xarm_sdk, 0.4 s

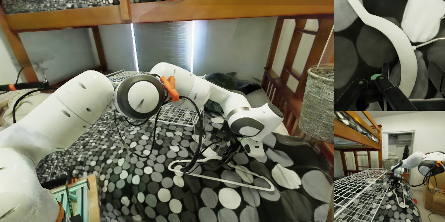R 692 72 24, -22 37 -90, 87 50 0, 55. Camera 238 -361 626, 33 81 -49, 91 -40 -5
arm.set_servo_cartesian([692.3, 71.9, 24.3, -179.7, -25.6, 119.8])
arm.set_gripper_position(532)

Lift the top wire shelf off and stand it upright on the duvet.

arm.set_servo_cartesian([691.3, 73.1, 26.8, -180.0, -25.9, 119.8])
arm.set_gripper_position(530)
